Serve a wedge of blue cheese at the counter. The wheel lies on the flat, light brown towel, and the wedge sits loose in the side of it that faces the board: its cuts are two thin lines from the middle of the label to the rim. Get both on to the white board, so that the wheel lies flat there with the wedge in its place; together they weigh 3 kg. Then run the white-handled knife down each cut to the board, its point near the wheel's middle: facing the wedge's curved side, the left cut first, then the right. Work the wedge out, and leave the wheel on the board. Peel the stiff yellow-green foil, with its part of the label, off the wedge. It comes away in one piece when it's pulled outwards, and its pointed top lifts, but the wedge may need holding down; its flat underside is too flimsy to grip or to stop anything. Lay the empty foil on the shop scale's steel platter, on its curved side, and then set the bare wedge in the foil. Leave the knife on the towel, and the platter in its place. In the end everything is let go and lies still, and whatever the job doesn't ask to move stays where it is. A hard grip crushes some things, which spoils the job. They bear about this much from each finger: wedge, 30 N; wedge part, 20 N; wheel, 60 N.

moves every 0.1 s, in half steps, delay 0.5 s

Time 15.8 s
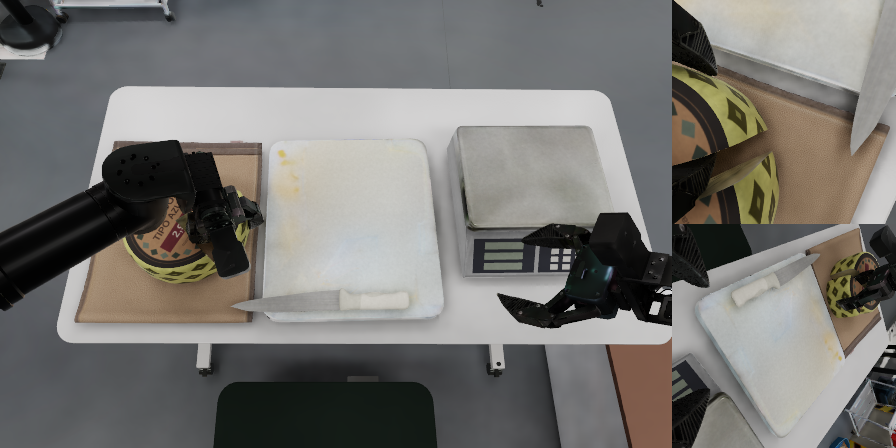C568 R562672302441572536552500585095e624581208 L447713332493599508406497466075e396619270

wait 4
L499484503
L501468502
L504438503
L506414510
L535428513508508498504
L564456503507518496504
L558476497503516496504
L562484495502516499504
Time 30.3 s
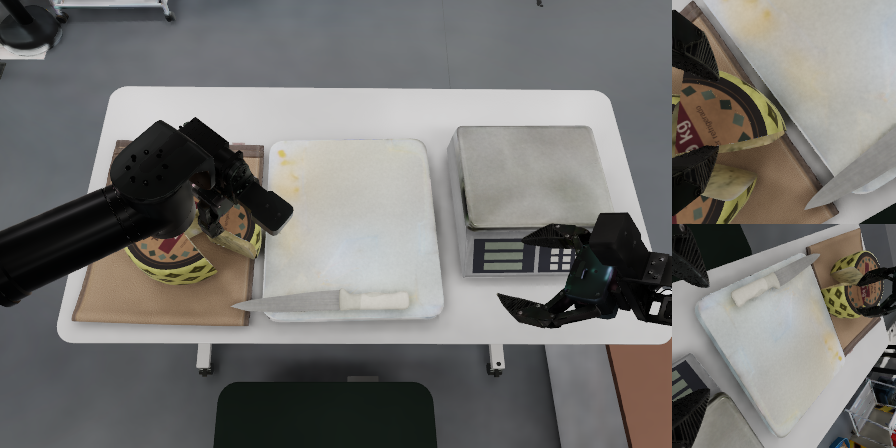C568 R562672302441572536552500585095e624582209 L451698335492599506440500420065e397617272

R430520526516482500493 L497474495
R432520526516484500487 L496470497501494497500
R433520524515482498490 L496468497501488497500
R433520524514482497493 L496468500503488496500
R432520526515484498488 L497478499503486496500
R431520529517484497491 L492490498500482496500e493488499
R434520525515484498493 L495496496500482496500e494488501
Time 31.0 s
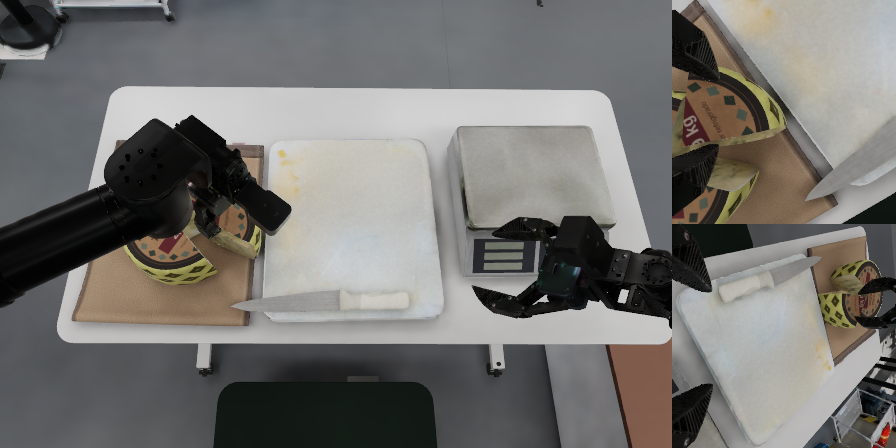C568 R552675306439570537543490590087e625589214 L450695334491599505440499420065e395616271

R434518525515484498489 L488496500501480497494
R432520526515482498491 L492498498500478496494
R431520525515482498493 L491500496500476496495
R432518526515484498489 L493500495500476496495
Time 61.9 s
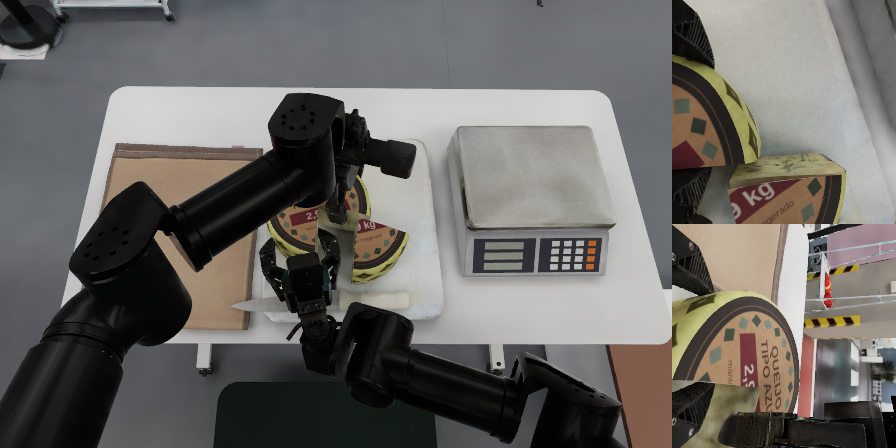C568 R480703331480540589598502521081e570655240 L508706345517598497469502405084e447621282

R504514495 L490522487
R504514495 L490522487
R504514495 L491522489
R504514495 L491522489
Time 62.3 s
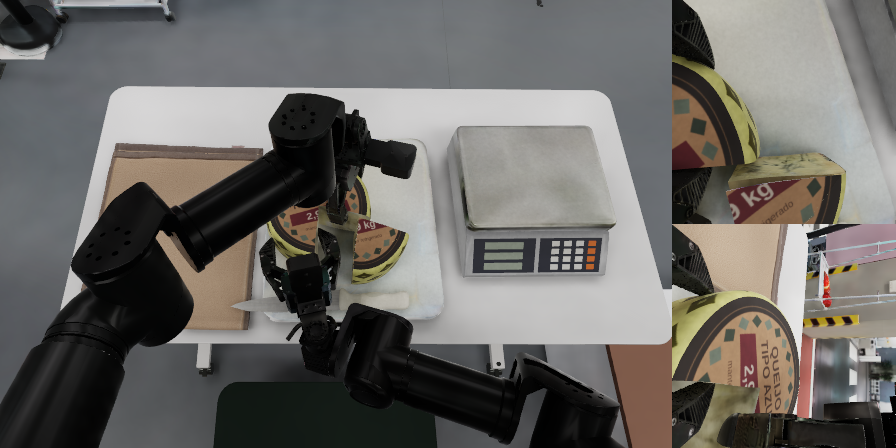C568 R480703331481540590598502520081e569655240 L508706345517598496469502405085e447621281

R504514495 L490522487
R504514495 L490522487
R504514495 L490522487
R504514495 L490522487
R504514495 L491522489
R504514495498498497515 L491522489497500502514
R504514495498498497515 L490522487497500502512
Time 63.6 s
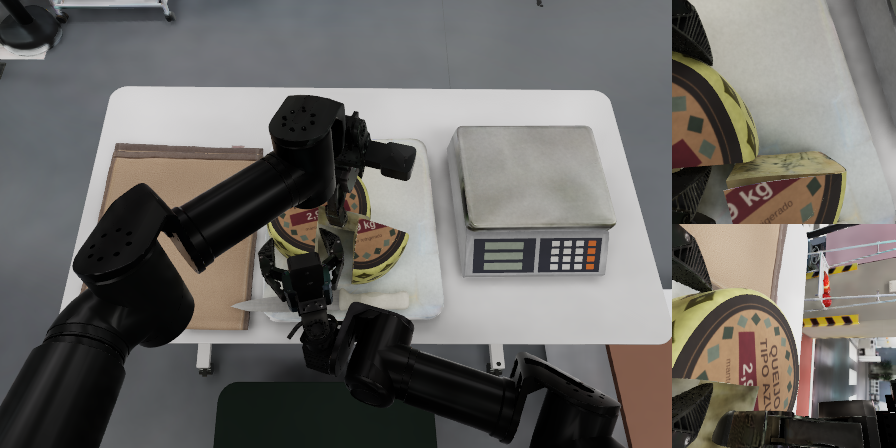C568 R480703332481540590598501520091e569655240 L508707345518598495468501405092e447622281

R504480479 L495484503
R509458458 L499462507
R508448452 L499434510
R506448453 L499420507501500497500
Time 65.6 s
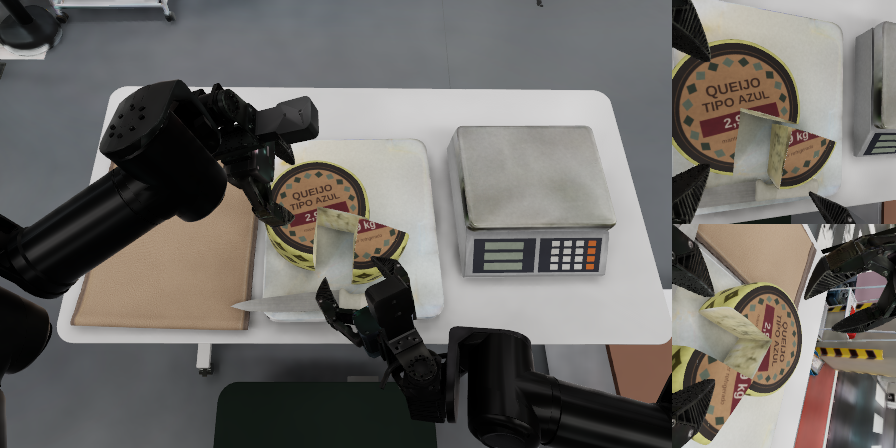C568 R505685307465553577591499542080e607633230 L482676335542591502505500400095e405623273

R551500497497492495500
R546510500495490496492 L504500500
R552526494491482496493 L504500500
R556522506493488492495
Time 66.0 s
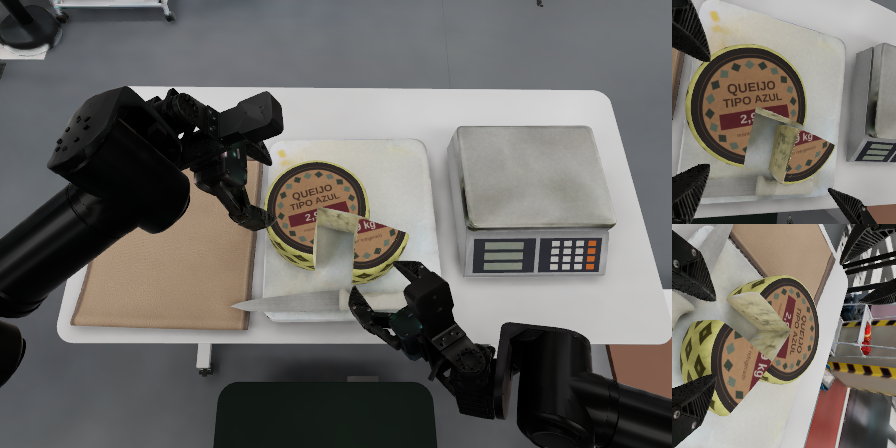C568 R516686304459559569585499552072e616620225 L476672333546589505512500401095e398625268

R529536518494492494500
R508550527495492496500
R505550525496494497500
R498540522497494499500
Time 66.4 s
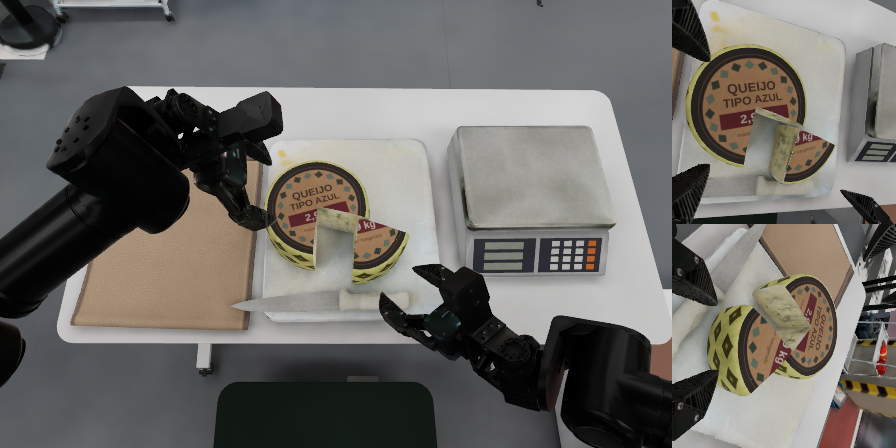C568 R526689301453564561579500561065e621609221 L476672333546589506512500401095e398625268

R496536521
R495530519497498499500e486536508
R493524513e487530505
R495518512500498500500
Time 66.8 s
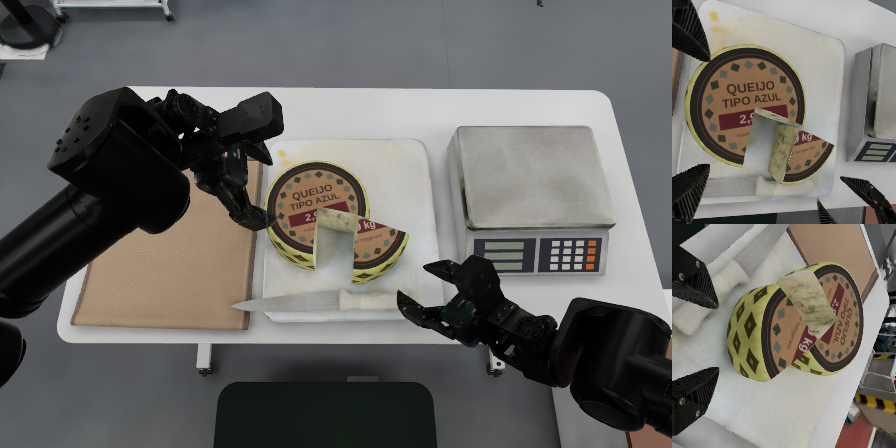C568 R532697304452568555575499567061e621609222 L476672333546588506512500401095e398625268

R496516509
R498514508
R495512507498498501500
R495512507
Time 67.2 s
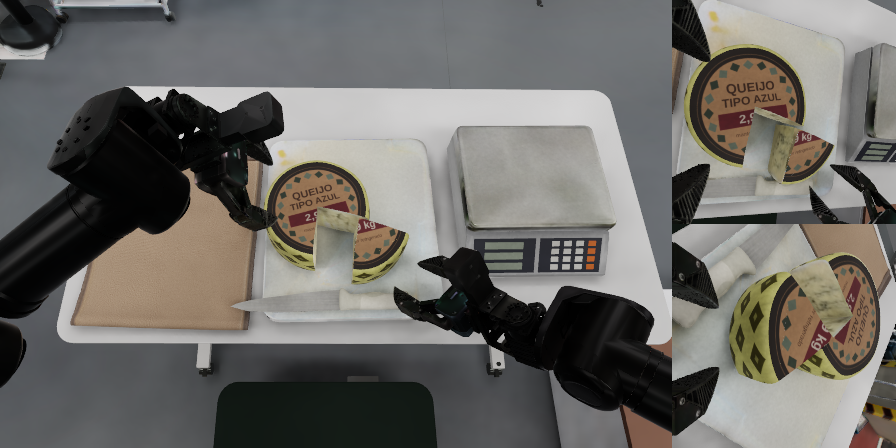C568 R531704308451570552572500569061e619615225 L477672333546588506512500401095e398625268

R497512511
R497508506
R497502504
hold
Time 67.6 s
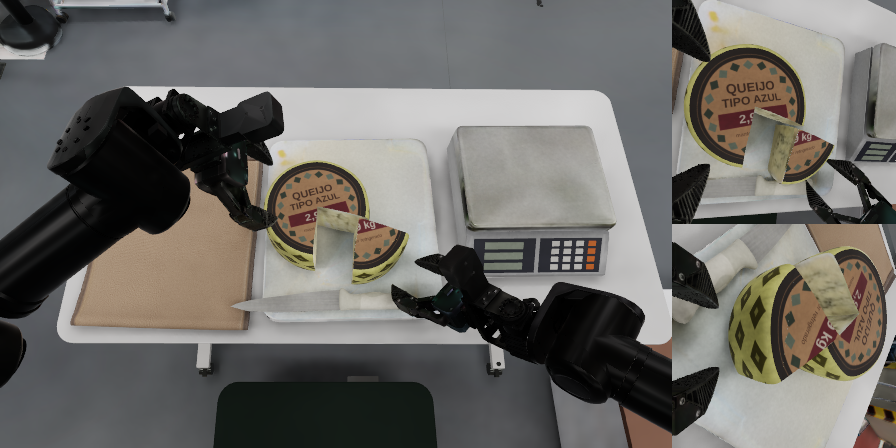C568 R531707309450570551572500570061e617618226 L477672333546588506512500401095e398625268

hold
hold
hold
hold
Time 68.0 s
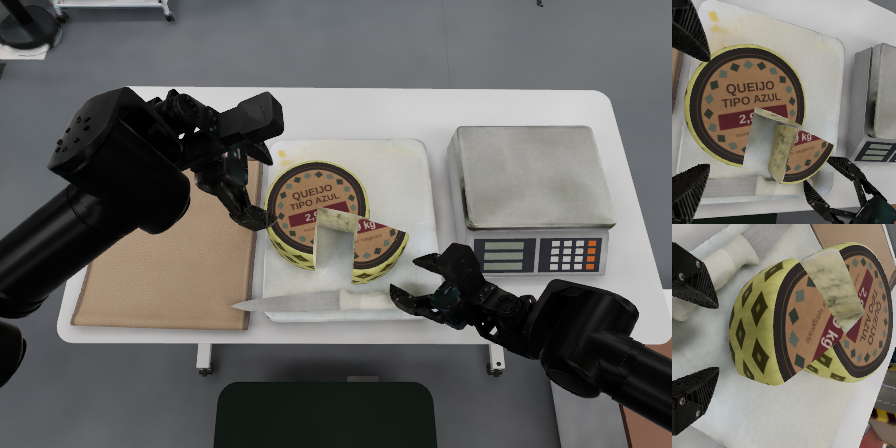C568 R530710310450571550571501570061e616620227 L477672333546588506512500401095e398625268

hold
R474500510499504498500
R449500519499508498500
R455494514
R467494507501504502500
R463498504500510500500
R467494502
R468494500501502502500
R476498502500506500500
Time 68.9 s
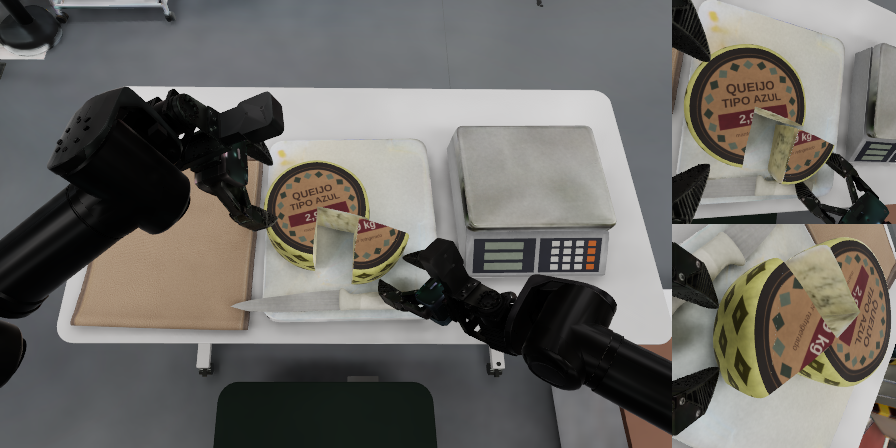C568 R525710313452571552573500568061e613624230 L477672333546588506512500401095e398625268

R468498500499506503500
R478498498
R483498498
R486500499500504500500
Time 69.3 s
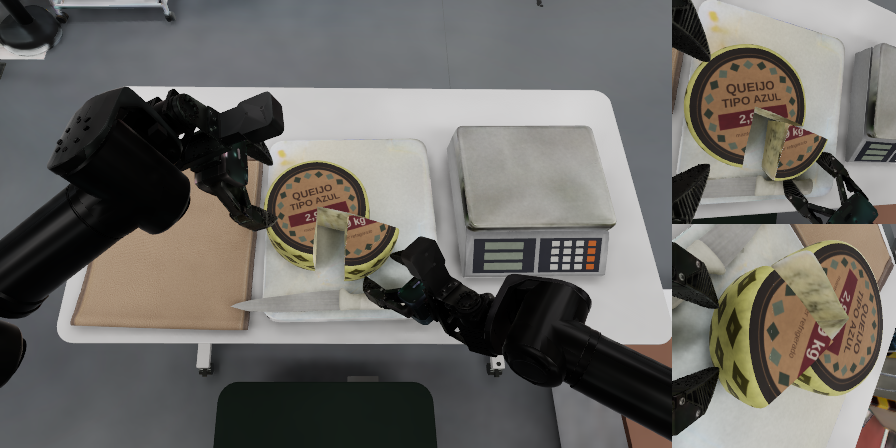C568 R519710314455571554577500564061e610628232 L477672333546588506512500401095e398625268

R481498499
R481498499498502501500
R481498499498504501500
R483496503
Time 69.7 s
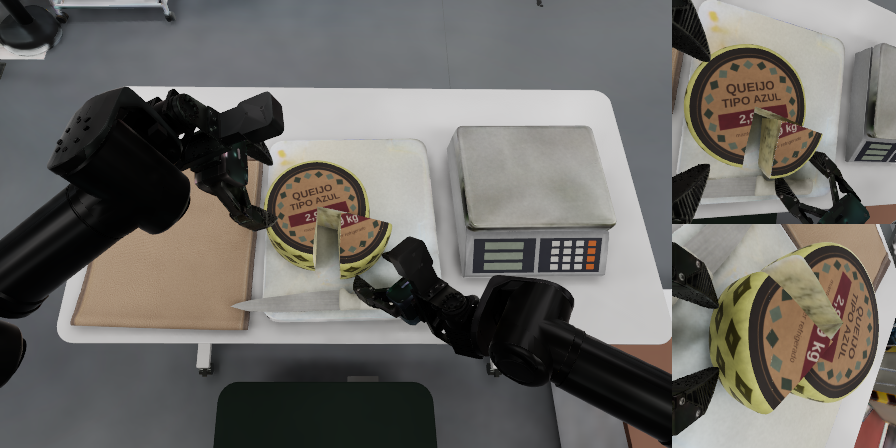C568 R515709314456571556579500562061e608631233 L477672333546588506512500401095e398625268

R488498500
R496498500
hold
hold
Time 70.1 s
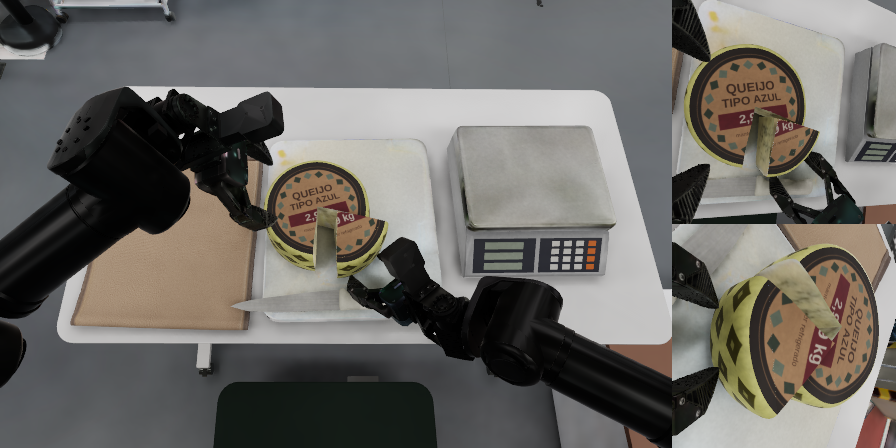C568 R512710314458571556580500560061e606633234 L477672333546588506512500401095e398625268

R492498498500502500500
R484498495500506500500
R476498495
R473498492501504502500
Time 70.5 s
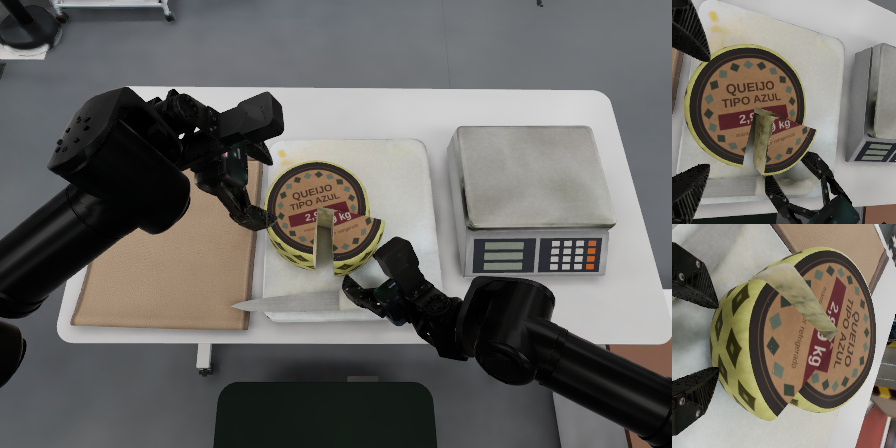C568 R511709314458571557581501559061e604634235 L477672333546588506512500401095e398625268

R478498494
R479500491499504503500
R483498494
R483498494498502501500
R484498495500504500500
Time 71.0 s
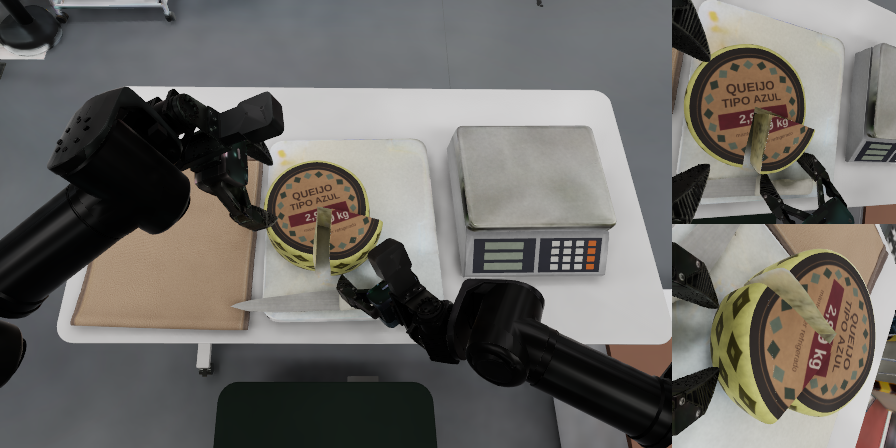C568 R508709314461571558583500556061e603636235 L477672333546588506512500401095e398625268

R484498495
R488498495
R494498497
R496498497
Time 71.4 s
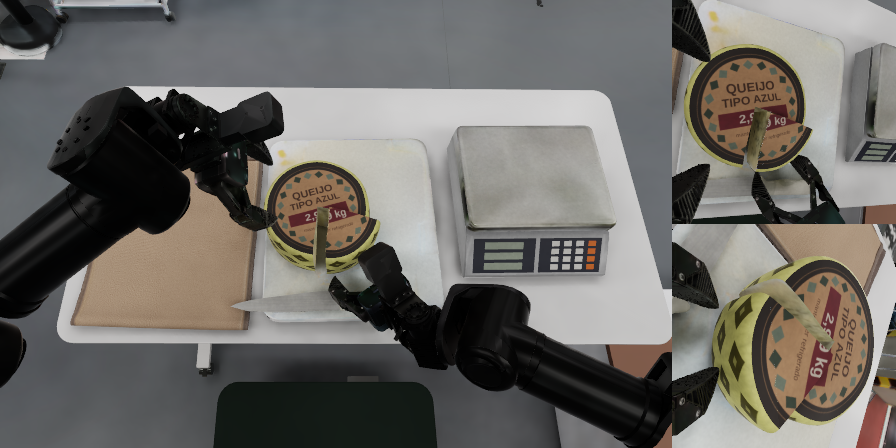C568 R505710313462571559584500554061e600639235 L477672333546588506512500401095e398625268

R497498499
hold
hold
hold
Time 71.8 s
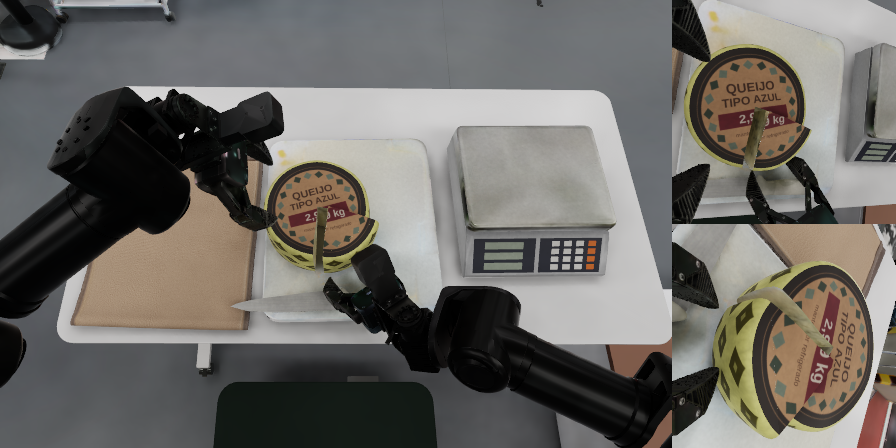C568 R503710312463571560585500553061e599640235 L477672333546588506512500401095e398625268

R494498497
R489498492
R486500492
R488500491
R490500490
R489502488500498500500
R492504490
R497504495
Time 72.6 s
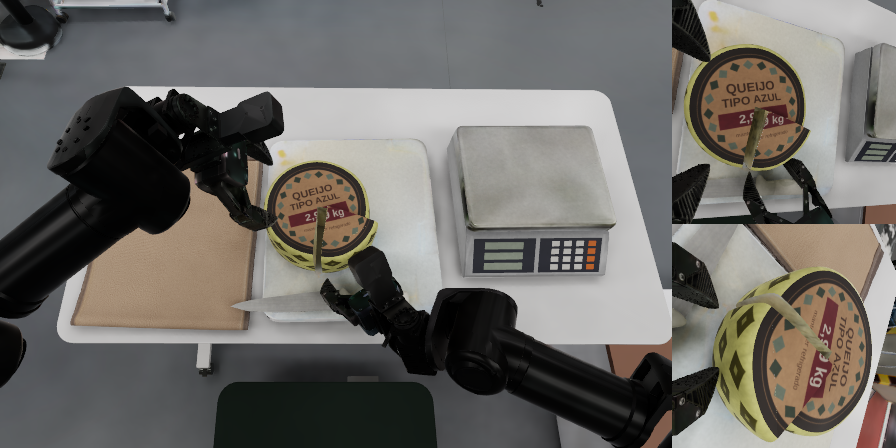C568 R502709312463571560585500553061e598641235 L477672333546588506512500401095e398625268

R500504496
R500504496
R500504496
R500504496
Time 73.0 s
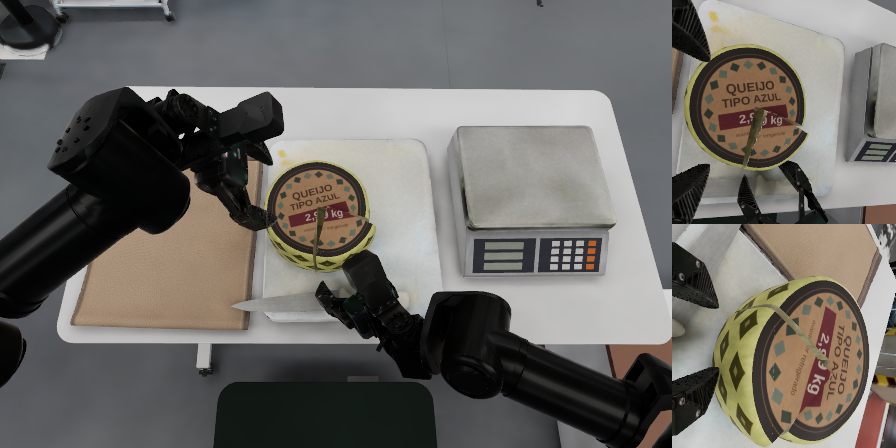C568 R500709310462570561585500553061e597642235 L477672333546588506512500401095e398625268

hold
hold
R525496491499506498480
R548488483499514498480
R561490503500496500468
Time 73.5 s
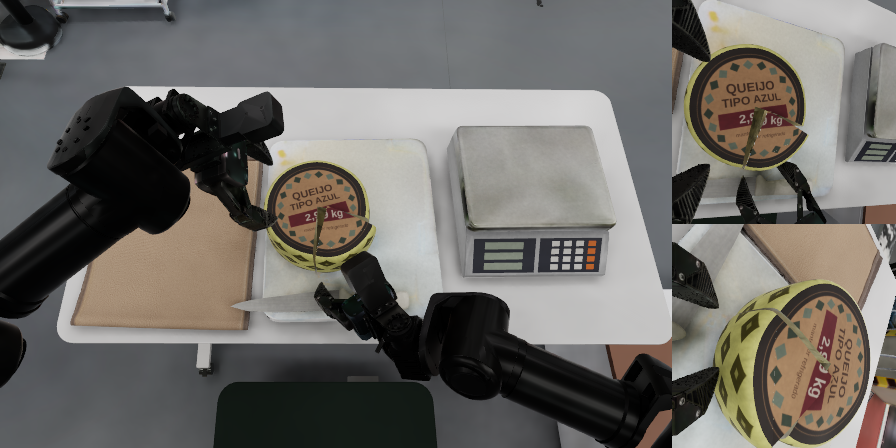C568 R499709310462570560585500553061e597642235 L477672333546588506512500401095e398625268

R558494522500474500477
R572492547503470496471
R563494547503472498480
R545498535503484498488
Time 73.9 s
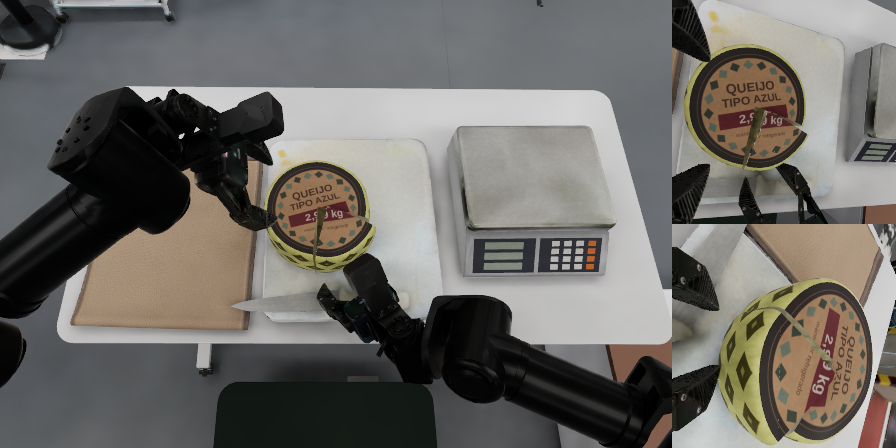C568 R502708308464571561586500551052e599640234 L477672333546588506512500401095e398625268

R531500531501486497492
R521498529501482497495
R529498539503486496500
R521500529502488499500
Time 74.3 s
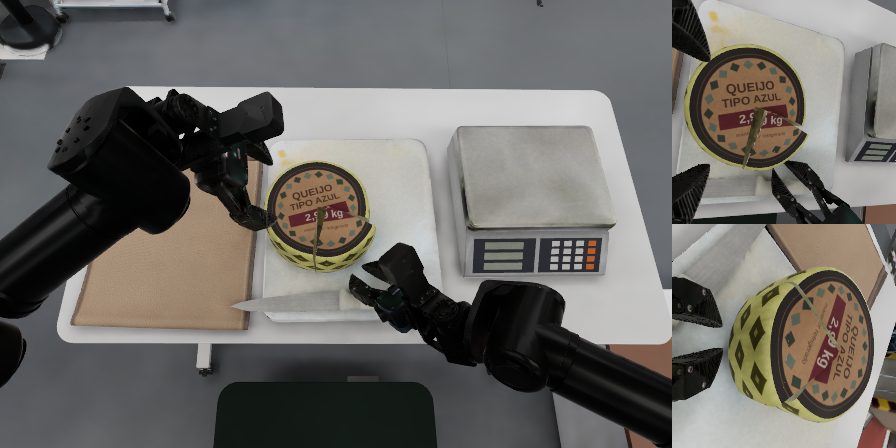C568 R512707311453571553576502565018e607631233 L477672333546588506512500401095e398625268

R514500517502494499500
R504498516502498499496
R497500515500496500500
R495498516
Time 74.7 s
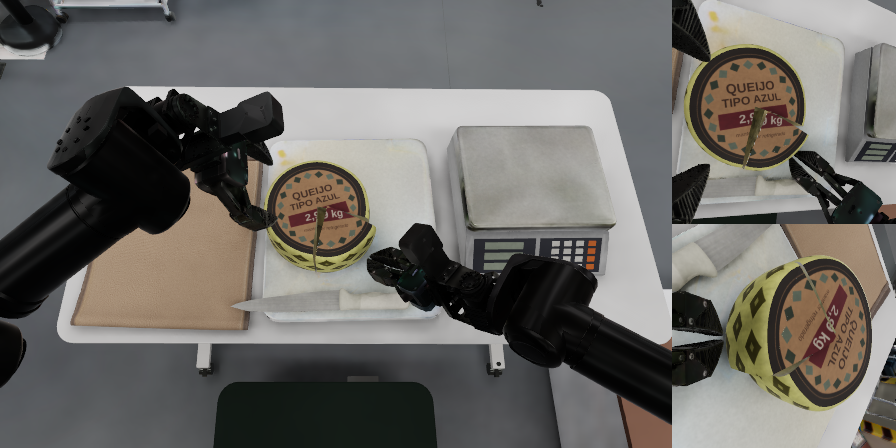C568 R517707317447571546567501575004e610627235 L477672333546588506512500401095e398625268

R496500514
R492500511
R490500510
R493498508
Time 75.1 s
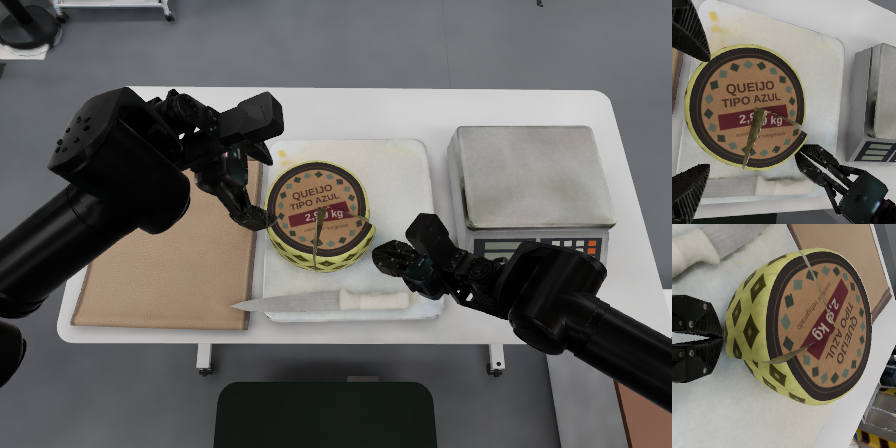C568 R518707320444570544563501578000e609626237 L477672333546588506512500401095e398625268

R497496506
R500498504
R500498504
R500498504
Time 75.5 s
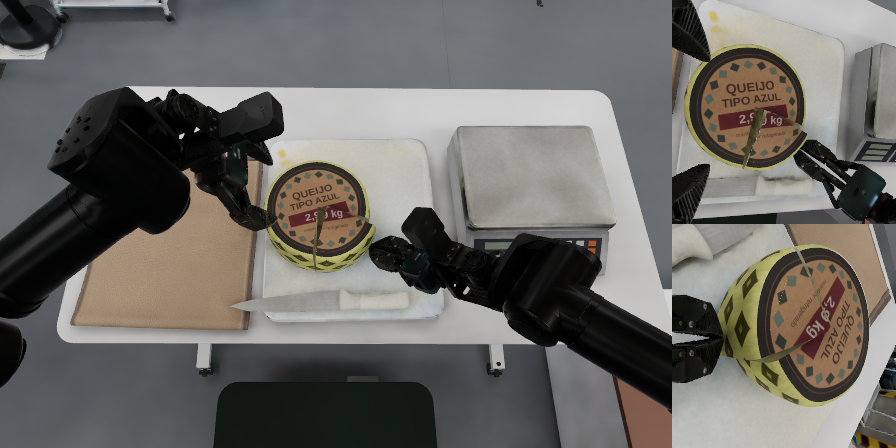C568 R517707322444571543562501579000e608627239 L477672333546588506512500401095e398625268

R500498504
hold
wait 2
R516476489
R530452476
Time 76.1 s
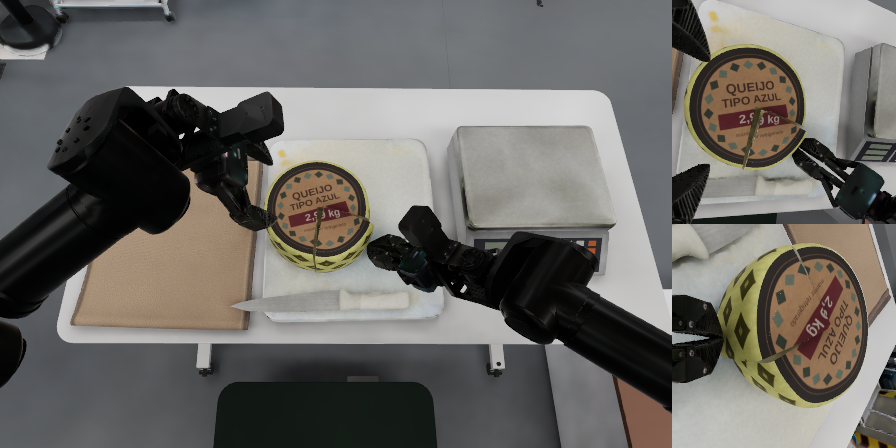C568 R516707322444571543562501578000e608627239 L477672333546588506512500401095e398625268

R532458480
R535466480501498497514 L520510482499502503494
R541464475499496498508 L541522463498504505494
R548460475499498498506 L554528449498506505495
R552462478500496500508 L551528448499506507492
R557464475500494500509 L551528451499506507493
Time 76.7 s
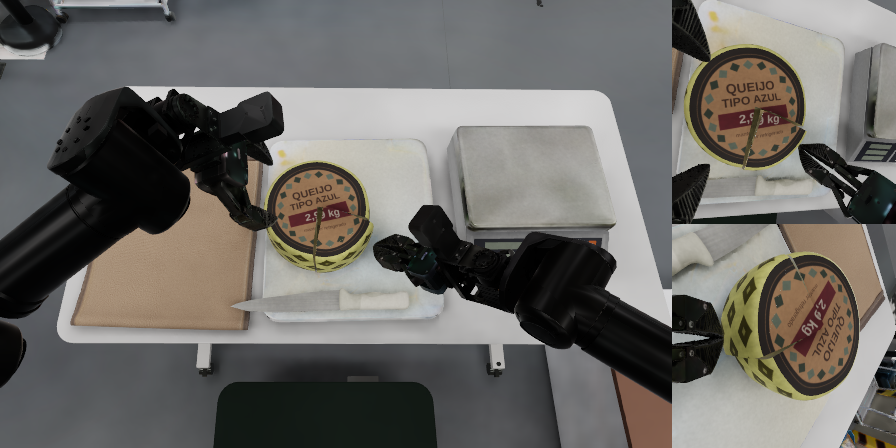C568 R519701320444570544562501578000e611623237 L477672333546588506512500401095e399625268

R562468477499496498507 L551526451499506507495
R559468474499496498513 L551526451499504507492
R559468474499496498511 L552526450499506507493
R561468473499496498508 L552526450500506504495
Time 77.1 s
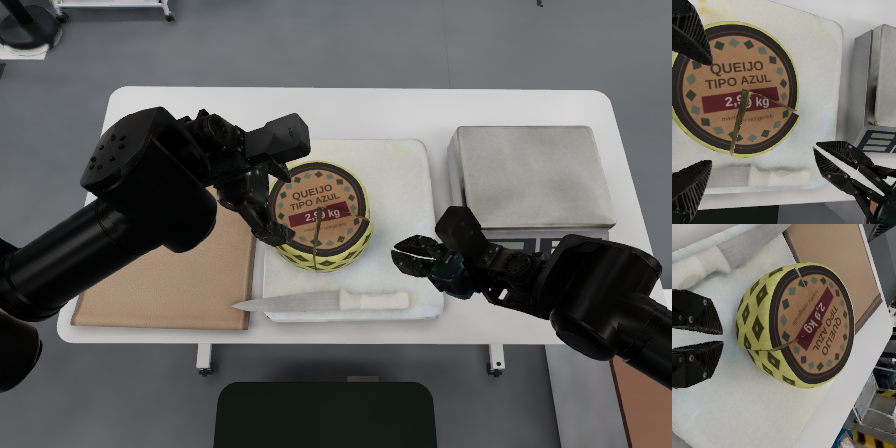C568 R527694316443571543560500580008e617614231 L484676326544590504510500401090e402627269

R559468474497496499512 L549526452501506506492
R559468474497496499510 L550528449499506507493
R555470476499496498507 L546526456498506505495
R539482483 L530516472
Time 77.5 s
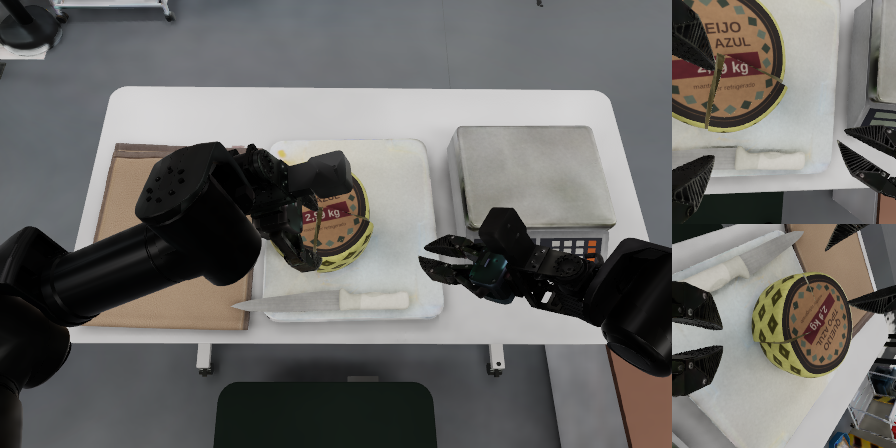C568 R539686312442571541557500582020e622603223 L494681317539592503507500400082e410630271

R529488486499498498511 L522514478500502504493
R528486484497498499511 L521514479500500504494
R531488485497498499508 L522516474498502505495
R525490488 L517520472497500506500
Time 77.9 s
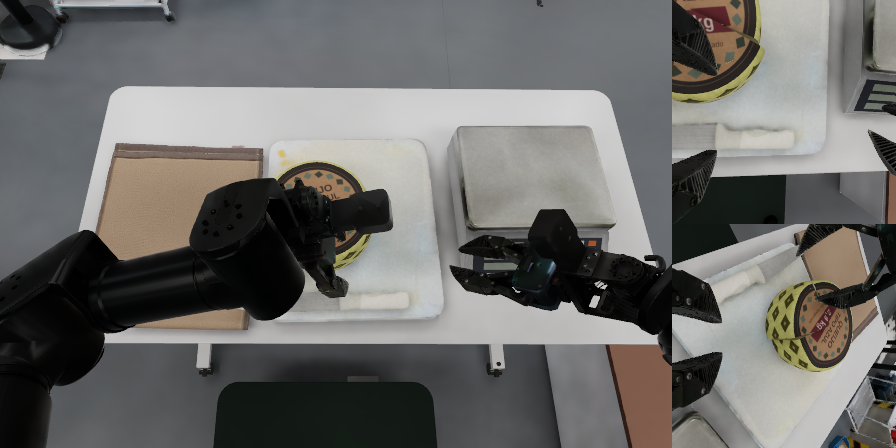C568 R550679307441571538554500584032e624592216 L505687307535594501503500400074e418633273

R520492491 L517520472
R517494490 L512514484
R514494492 L509510491
R514494492 L508510489
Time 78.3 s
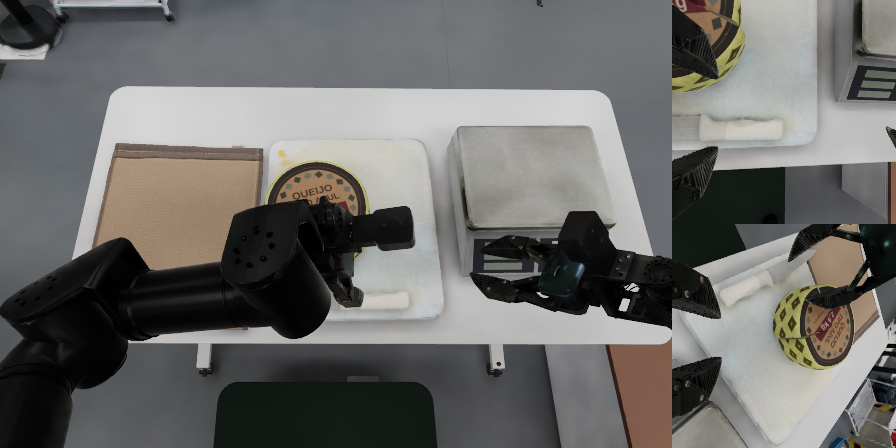C568 R556675304440571537553500585042e625586212 L510688304534594502501502400068e424637272

R515494494500498500500 L508510489499502503500
R515496494 L508510489
R510500494 L503504496
R506502494e499488503
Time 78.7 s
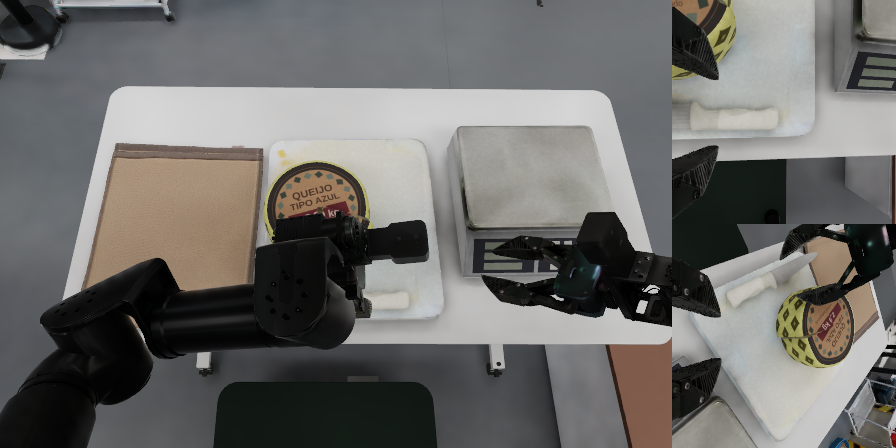C568 R559673303440572536552500585044e625583210 L513690300532595501501500400067e430642268

R503502496
R504504495
R503502496
hold
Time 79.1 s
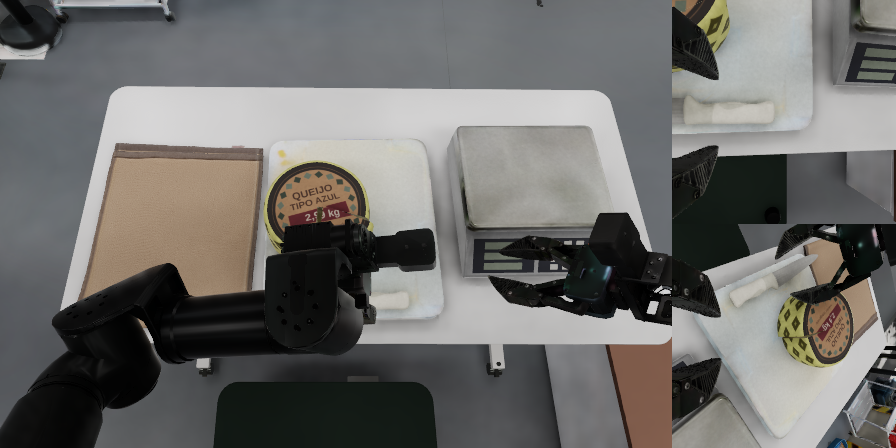C568 R561672302440571536552500586044e624581209 L515692298531595500500500400067e432643267

hold
hold
L509530500500500500495
L517558502500500500495
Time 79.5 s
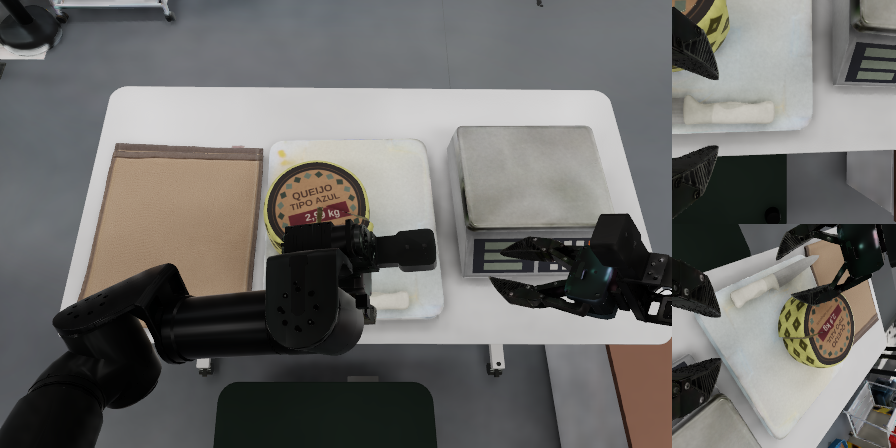C568 R562672302440571536551500586044e624580209 L515692298531595500500500400067e432643267

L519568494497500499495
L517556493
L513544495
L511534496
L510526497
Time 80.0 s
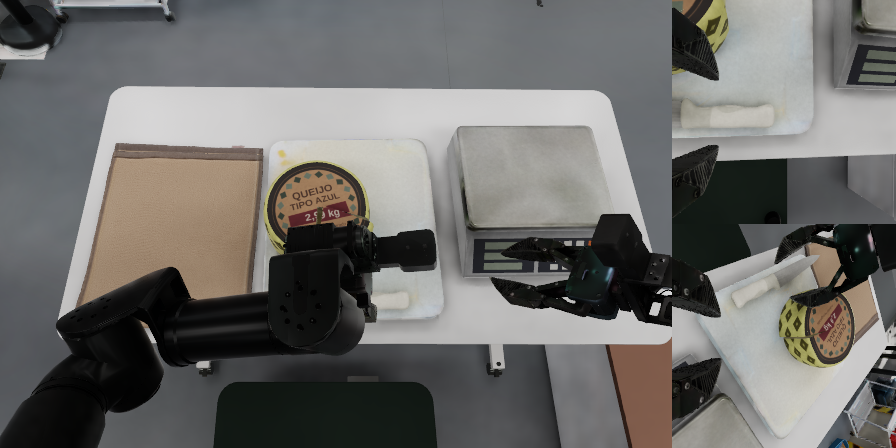C568 R562672302440571536552500586044e624580209 L516695299531595501500501400066e433645265

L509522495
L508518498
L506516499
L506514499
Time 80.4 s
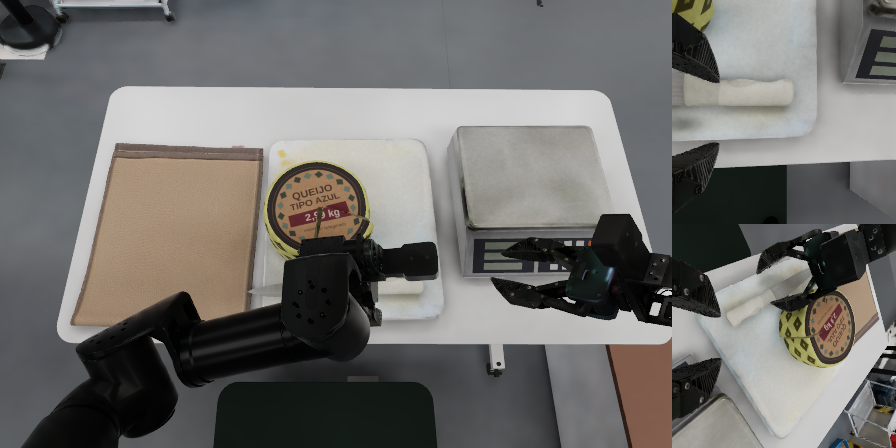C568 R562672302440572536552500586044e624580209 L519706298531595501500501400062e436650259

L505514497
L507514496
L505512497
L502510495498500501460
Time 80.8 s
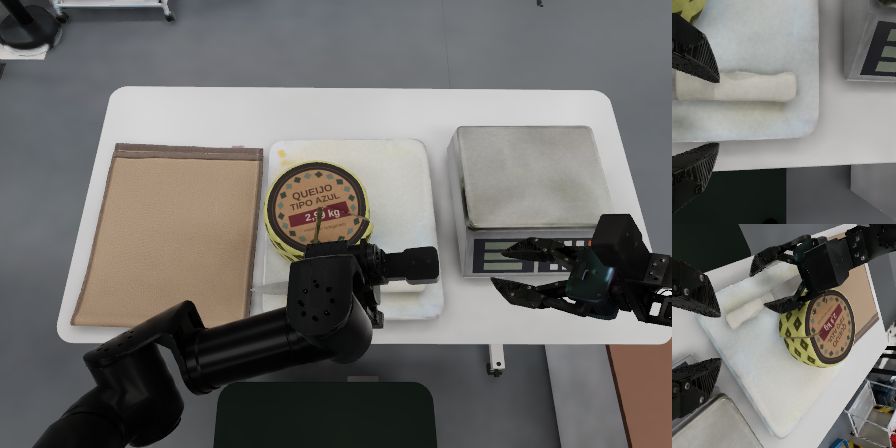C568 R562672302440572536552500586044e624580209 L520710298531595500500500400062e438652257

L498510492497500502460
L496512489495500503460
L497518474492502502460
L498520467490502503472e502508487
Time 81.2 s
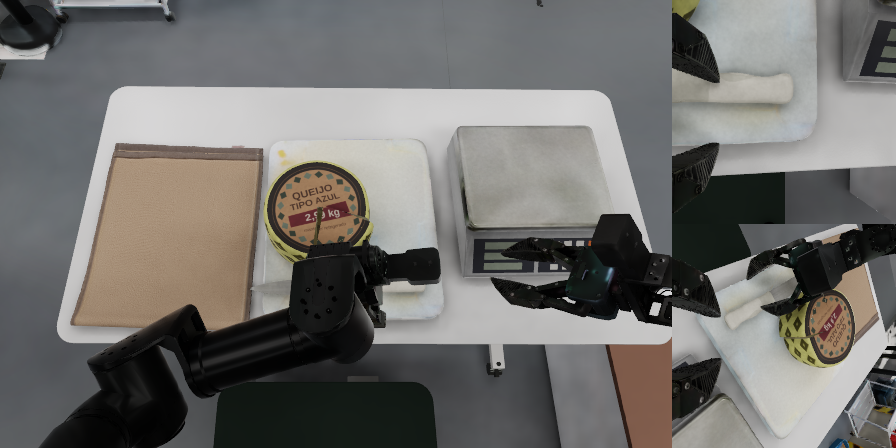C568 R562672302440572536552500586044e624580209 L521712299532595501500501400062e439653256

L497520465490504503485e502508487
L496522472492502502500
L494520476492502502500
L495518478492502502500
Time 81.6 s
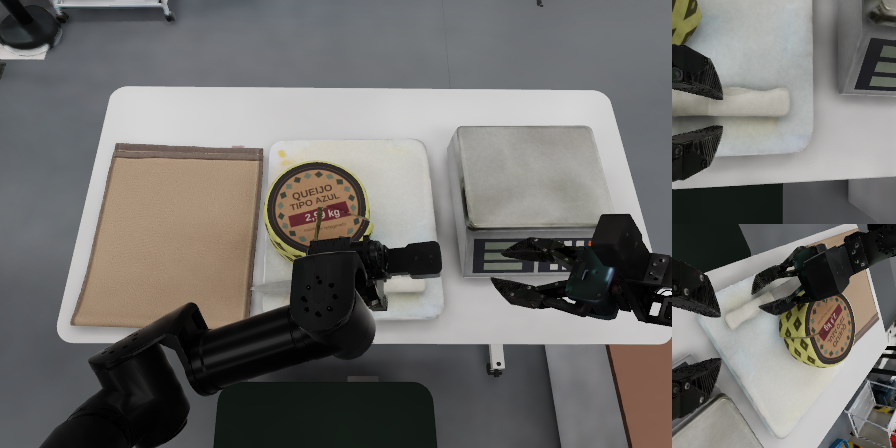C568 R562672302440572536552500586044e624580209 L522710302532595505502505400022e439652256

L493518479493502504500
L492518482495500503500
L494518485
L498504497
